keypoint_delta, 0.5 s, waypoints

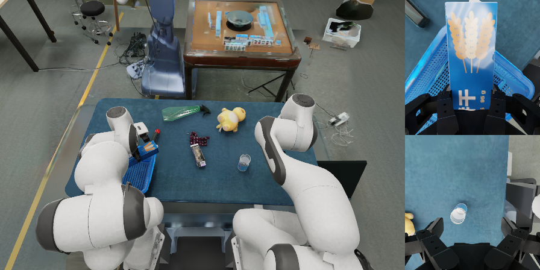R 320 838 496, 0 100 4, -5 4 -100, 85. L -305 966 530, 0 100 -1, 54 0 -84, 44. Camera 1157, 1 83 56, 100 -2 0

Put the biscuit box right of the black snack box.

R557500471501501500504501499 L664500534469501532529501472
